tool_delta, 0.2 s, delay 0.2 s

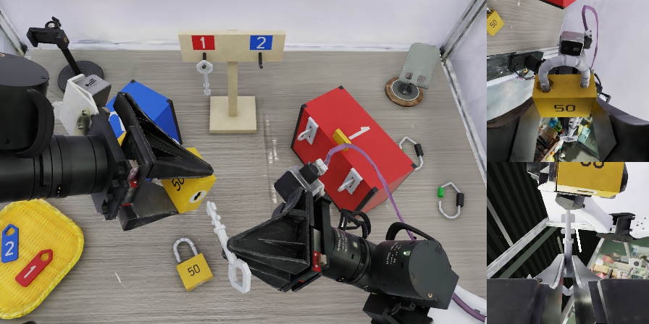R 2 357 102, -88 -42 21, -46 87 -19, 7. L -55 364 172, 75 55 36, 46 -83 31, 54. Camera 720, 2 88 48, 100 -2 0

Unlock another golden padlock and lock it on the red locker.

R500500500500500500493 L499514495492501504459
